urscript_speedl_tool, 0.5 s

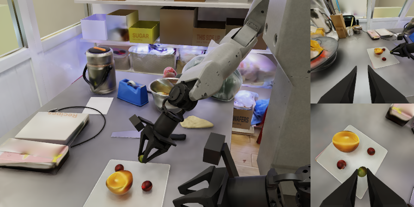R -37 518 621, -55 79 -27, -43 0 90, 22. L 45 364 330, -84 41 36, 40 0 92, 27. Camera 580, 0 48 88, 100 1 0

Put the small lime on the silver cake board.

speedl(in_tool([-0.045, 0.000, 0.054, 0.00, 0.00, 0.00]), a=5) # right
rq_move(200) # right
speedl(in_tool([0.000, 0.000, 0.000, 0.00, 0.00, 0.00]), a=5) # left
rq_move(176) # left
